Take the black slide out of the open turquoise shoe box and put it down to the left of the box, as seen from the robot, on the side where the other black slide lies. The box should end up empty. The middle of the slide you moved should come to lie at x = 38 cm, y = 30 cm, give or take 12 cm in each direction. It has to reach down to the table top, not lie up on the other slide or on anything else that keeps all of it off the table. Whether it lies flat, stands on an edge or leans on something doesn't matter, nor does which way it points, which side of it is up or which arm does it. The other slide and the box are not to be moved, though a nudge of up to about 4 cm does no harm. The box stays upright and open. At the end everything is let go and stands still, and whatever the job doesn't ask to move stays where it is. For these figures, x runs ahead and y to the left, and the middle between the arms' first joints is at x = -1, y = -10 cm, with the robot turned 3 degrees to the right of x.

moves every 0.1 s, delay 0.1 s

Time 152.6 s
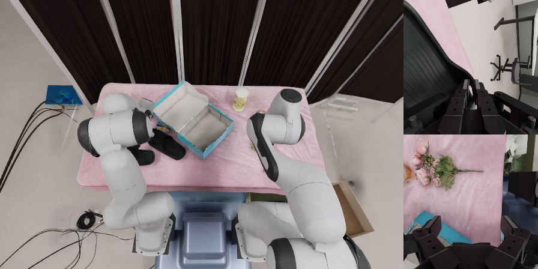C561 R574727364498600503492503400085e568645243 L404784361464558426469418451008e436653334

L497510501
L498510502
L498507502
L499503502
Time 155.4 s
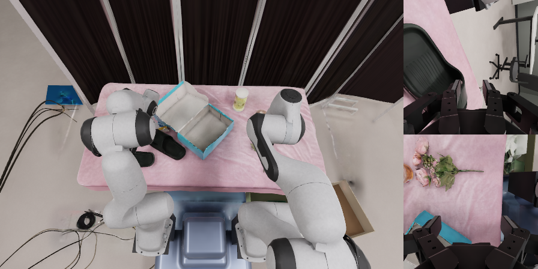C561 R574727364498600503492503400085e568645243 L411772369463557427470418451034e439651332

L508461504
L507467503
L505474503
L503488501
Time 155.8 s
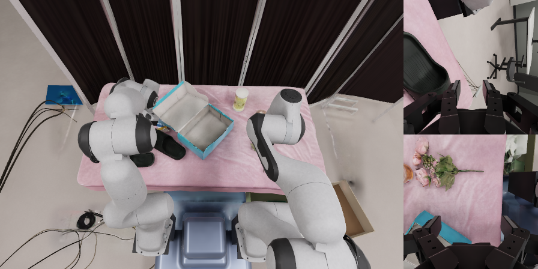C561 R574727364498600503492503400085e568645243 L413757371463558427470418451034e441646325

L502497500
L502502499
L501502499
hold
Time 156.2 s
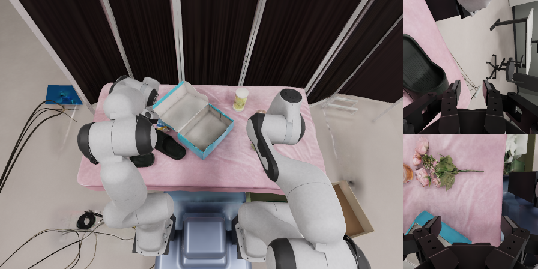C561 R574727364498600503492503400085e568645243 L414755371464557427470418451034e441646324

hold
hold
hold
hold
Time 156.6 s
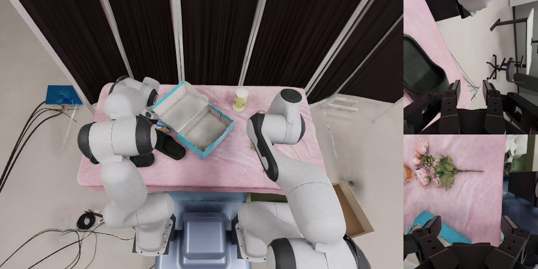C561 R574727364498600503492503400085e568645243 L414755371464558427469418451034e441646324

hold
hold
hold
hold
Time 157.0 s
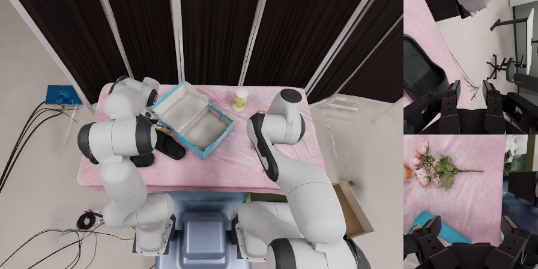C561 R574727364498600503492503400085e568645243 L414755371464558427469418451034e441646324

hold
hold
hold
hold
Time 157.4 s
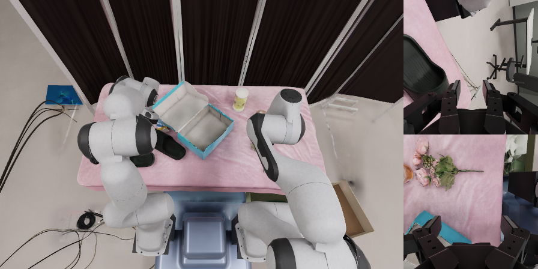C561 R574727364498600503492503400085e568645243 L414755371464558427469418451034e441646324

hold
hold
hold
hold
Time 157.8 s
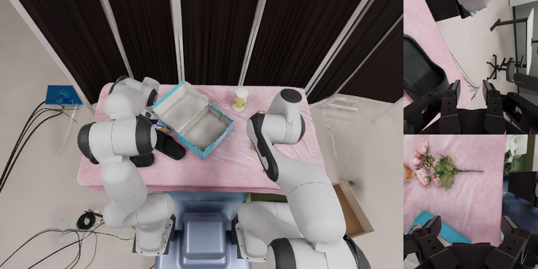C561 R574727364498600503492503400085e568645243 L414755371464558427469418451034e441646324

done
